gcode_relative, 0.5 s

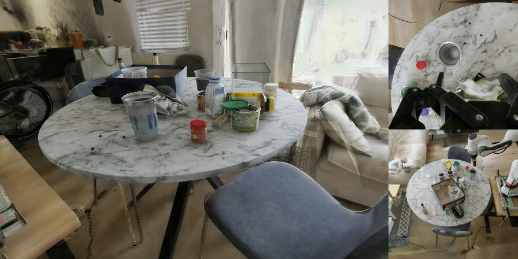R 425 -117 338, -20 -22 -95, -2 98 -22, 89. Camera 95 -647 268, 70 56 -45, 61 -79 -5

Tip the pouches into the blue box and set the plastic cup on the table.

G91 G1 X22.0 Y36.4 Z-19.7 A4.7 B-7.9 C6.7 S76.9
